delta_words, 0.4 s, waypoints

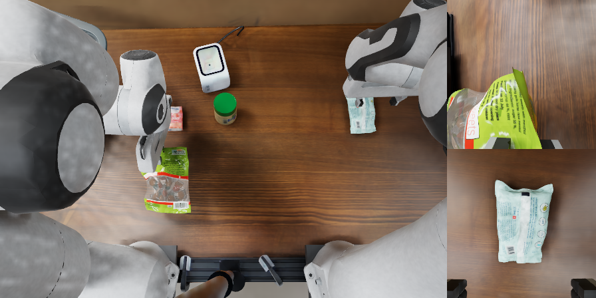R 389 776 395, 0 97 -24, 100 0 3, 78. L -185 796 256, -1 89 -46, 7 46 88, 19. Camera 902, -2 95 32, 100 2 0

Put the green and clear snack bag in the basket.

R left 6 up 1 away 1 tipaway 1 close 11 L left 22 up 77 near 3 cw 2 tipleft 1 close 13
